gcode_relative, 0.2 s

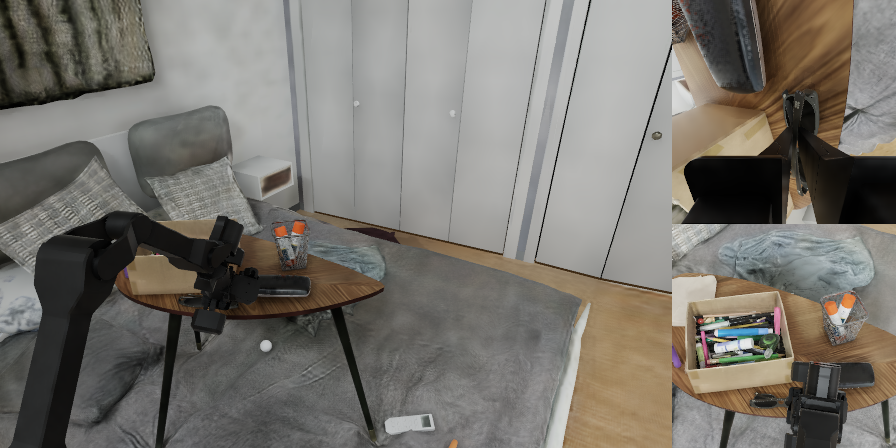R 532 -19 25, 60 22 -77, -80 7 -60, 3. Camera -234 -383 572, 90 12 -42, 13 -99 -1

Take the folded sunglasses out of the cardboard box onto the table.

G91 G1 X0.1 Y0.0 Z-1.8 A0.3 B0.3 C0.0 S16.2
